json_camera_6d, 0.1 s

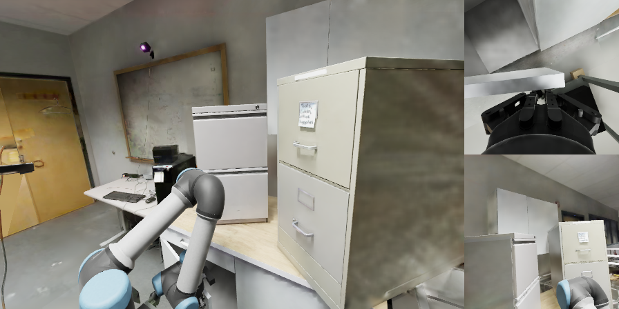R -147 703 944, 12 95 28, 53 18 -83, 12. Camera 678, -5 -97 -23
{"arm": {"position": [-0.147, 0.703, 0.944], "rotation": [0.842, -0.248, 0.479, 0.526, 0.175, -0.832], "gripper": 0.012}}

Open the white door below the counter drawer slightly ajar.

{"arm": {"position": [-0.145, 0.701, 0.942], "rotation": [0.845, -0.254, 0.471, 0.519, 0.172, -0.837], "gripper": 0.036}}
